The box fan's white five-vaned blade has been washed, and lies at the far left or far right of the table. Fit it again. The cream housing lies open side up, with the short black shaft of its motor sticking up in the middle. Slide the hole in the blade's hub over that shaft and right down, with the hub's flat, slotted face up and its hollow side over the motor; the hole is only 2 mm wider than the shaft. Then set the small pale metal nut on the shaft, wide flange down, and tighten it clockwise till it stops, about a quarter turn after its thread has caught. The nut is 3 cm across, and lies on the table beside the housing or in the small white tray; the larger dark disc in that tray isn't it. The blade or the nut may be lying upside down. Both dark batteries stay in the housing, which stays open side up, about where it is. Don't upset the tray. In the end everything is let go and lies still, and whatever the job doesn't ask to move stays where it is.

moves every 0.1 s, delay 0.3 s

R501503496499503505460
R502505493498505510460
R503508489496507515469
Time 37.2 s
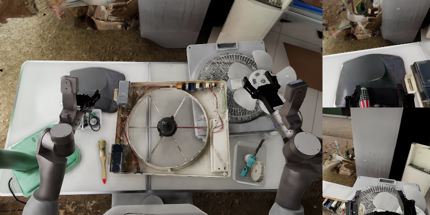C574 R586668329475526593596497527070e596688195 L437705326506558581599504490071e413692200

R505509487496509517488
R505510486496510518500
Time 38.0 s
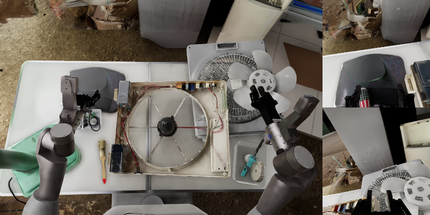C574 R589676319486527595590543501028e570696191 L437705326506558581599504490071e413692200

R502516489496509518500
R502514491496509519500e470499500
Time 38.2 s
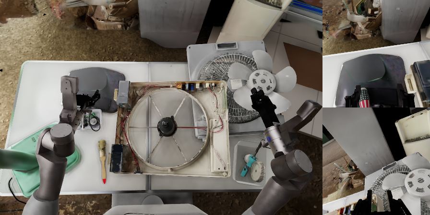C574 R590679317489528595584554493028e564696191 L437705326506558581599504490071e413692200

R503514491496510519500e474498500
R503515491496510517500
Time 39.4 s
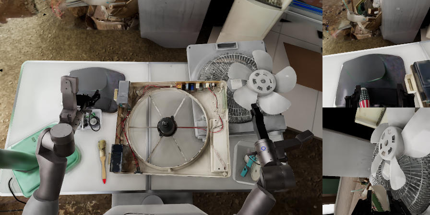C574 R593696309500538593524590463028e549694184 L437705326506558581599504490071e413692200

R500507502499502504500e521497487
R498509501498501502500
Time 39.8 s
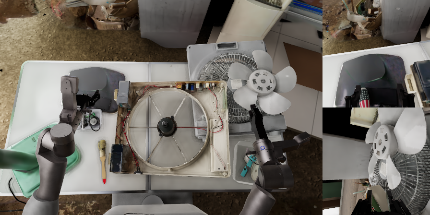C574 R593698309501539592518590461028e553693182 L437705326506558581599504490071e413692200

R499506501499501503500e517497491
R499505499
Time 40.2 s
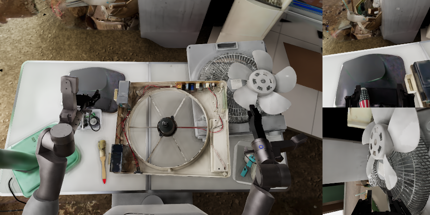C574 R593701310501540591514591460028e557693179 L437705326506558581599504490071e413692200

hold
hold
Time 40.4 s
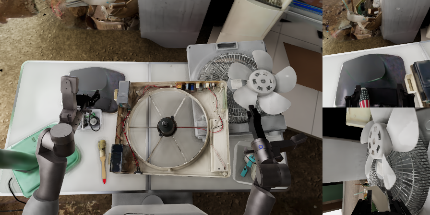C574 R593701309501541591514590460028e558692179 L437705326506558581599504490071e413692200

hold
hold
hold
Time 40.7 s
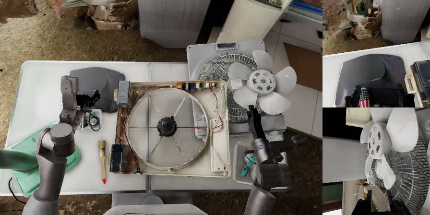C574 R593701309501541591514590459028e558692179 L437705326506558581599504490071e413692200

R499507501
R499514502
R500521503e517495490
R500524503e523494489
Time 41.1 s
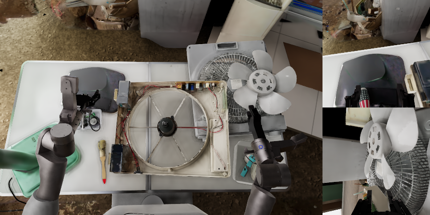C574 R592702310501540591514590460028e558692178 L437705326506558581599504490071e413692200

R499521505499500500500
R499514509
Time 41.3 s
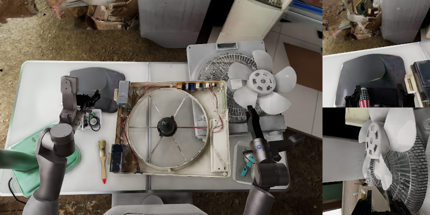C574 R593705311502540592513591460028e560692177 L437705326506558581599504490071e413692200

R500506512e520501505
R500502513e525500504
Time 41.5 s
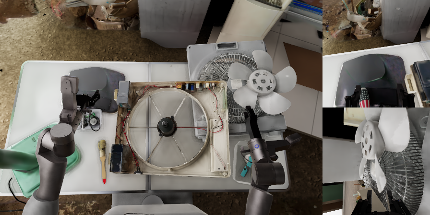C574 R593710311501541591513590459028e563691176 L437705326506558581599504490071e413692200

R499503511
R499503510
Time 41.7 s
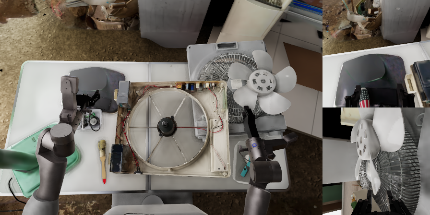C574 R593712314502541591512591459028e568691177 L437705326506558581599504490071e413692200

R500501507
R501501506e511500504
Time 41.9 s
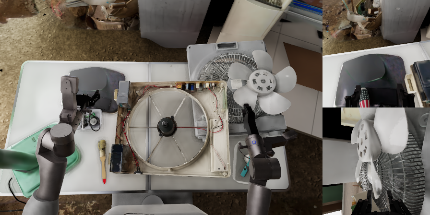C574 R592713316501541591513590459028e570691178 L437705326506558581599504490071e413692200

R501501507e512500505
R500501508
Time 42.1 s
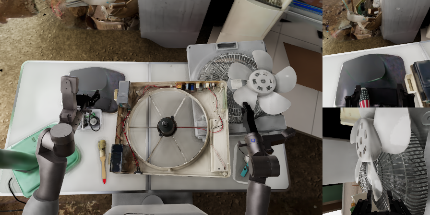C574 R592713317501541591513590459028e571692179 L437705326506558581599504490071e413692200

R500498506500500500473
R500494503500500500473
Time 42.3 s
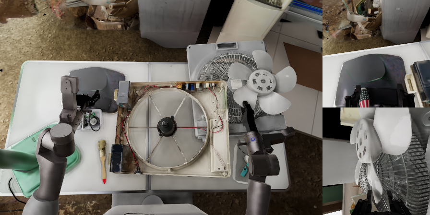C574 R593714318502541591513590459028e572692180 L437705326506558581599504490071e413692200

R500495501500500500485
R501500500500500500493
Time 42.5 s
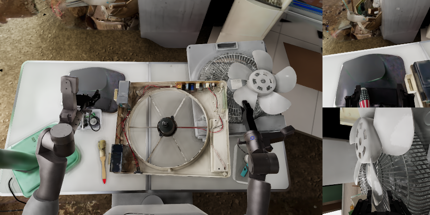C574 R593714319501541591513590459016e573692181 L437705326506558581599504490071e413692200

R502501500500500500494
R502501499499500500495
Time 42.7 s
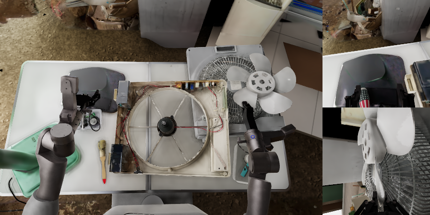C574 R592712320501541591513591460007e573692181 L437705326506558581599504490071e413692200

R502501499499500500495
hold
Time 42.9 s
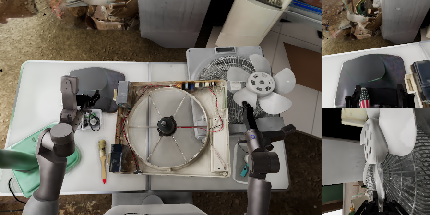C574 R592712320501540592513591460007e574692181 L437705326506558581599504490071e413692200

hold
hold
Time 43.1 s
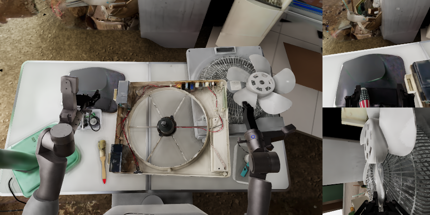C574 R592712320501541591513591460007e574692181 L437705326506558581599504490071e413692200

R503489501505500499495
R505477502510500499495
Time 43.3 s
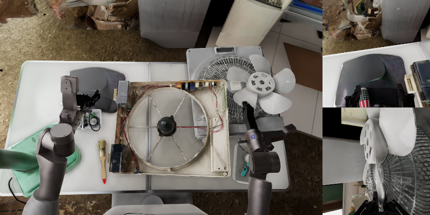C574 R592712320501541591513591460007e574692181 L437705326506558581599504490071e413692200

R505468501513499499495
R503460502515499498495
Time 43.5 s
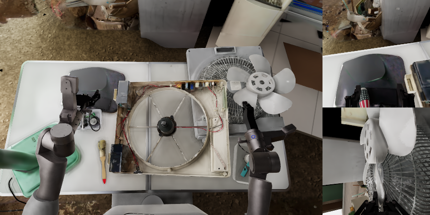C574 R593711320501538592513591462006e574692180 L437705326506558581599504490071e413692200

R491465502512492498495
R478472501509486497495
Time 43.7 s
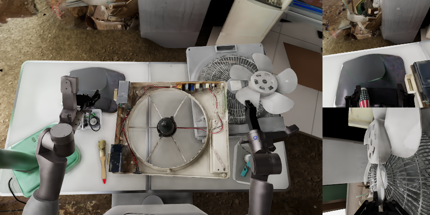C574 R594705320501531595515594470006e574691179 L437705326506558581599504490071e413692200

R471480500506482496495
R466486500503481496495
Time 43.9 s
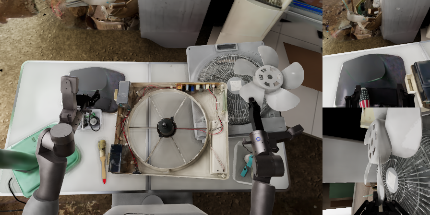C574 R593699321497522597517596478006e575691178 L437705326506558581599504490071e413692200

R465489498501481496495
R463489496501480496495
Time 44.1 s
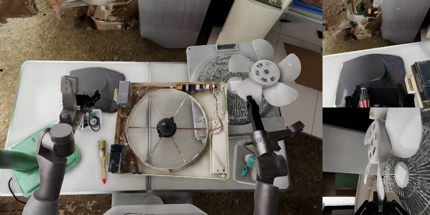C574 R587695321485519597522596485006e579690178 L437705326506558581599504490071e413692200

R463489492501480496495
R464489488501481497495
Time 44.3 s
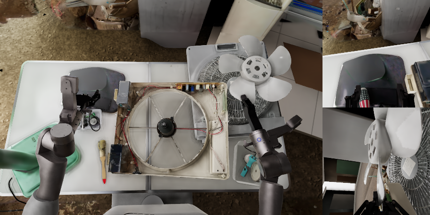C574 R580694320473520594527596488006e584688179 L437705326506558581599504490071e413692200

R466490483500483498496
R468491478499485498495
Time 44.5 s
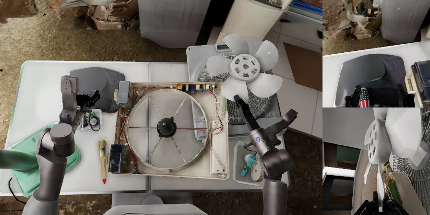C574 R571692318457522588532594492006e590686180 L437705326506558581599504490071e413692200

R471492474499487499496
R474493472499488499496
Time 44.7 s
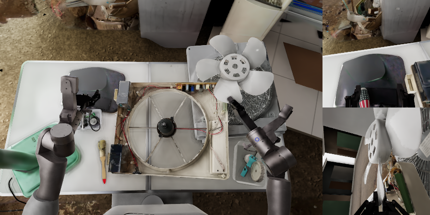C574 R566692315450523584534594495006e592685180 L437705326506558581599504490071e413692200

R475494471499489500496
R475493471499489500496
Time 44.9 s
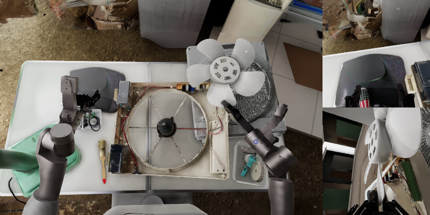C574 R559691309441525577536593497006e595683178 L437705326506558581599504490071e413692200

R474493470499488500496
R474493470499488499496
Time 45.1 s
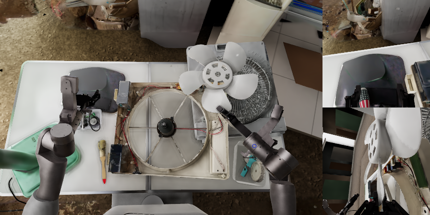C574 R556691305437526573536593498006e595681176 L437705326506558581599504490071e413692200

R475493471498489499496
R475493471498489500496e518480492
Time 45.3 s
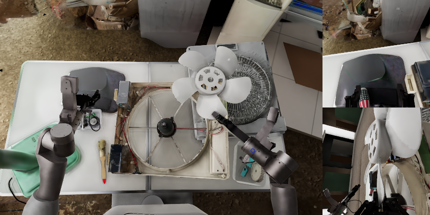C574 R551690299431528567537593499006e597679174 L437705326506558581599504490071e413692200

R474494470499489500496e521478494
R474496469498488499496
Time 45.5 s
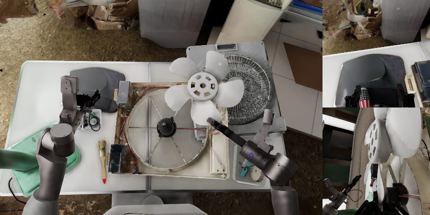C574 R545689292426530560538593500006e600676172 L437705326506558581599504490071e413692200

R474496469498488500496
R474496470498489500496
